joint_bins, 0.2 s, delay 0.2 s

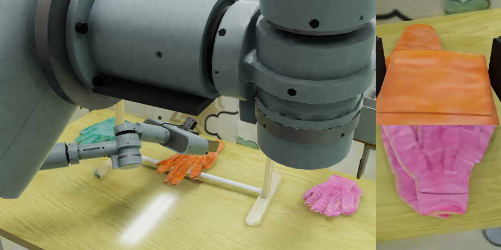R joints 55 103 67 59 -145 -45 -7, 587 -359 99, 2 0 -100, 17 99 0, 88. L joints 31 108 -44 -69 47 45 -54, 579 -2 64, 85 -21 -48, -24 -97 0, 65. Camera -339 -455 671, 77 42 -48, 48 -88 0

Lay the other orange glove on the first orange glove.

128 128 128 128 128 128 128 255 122 127 128 133 124 127 127 171
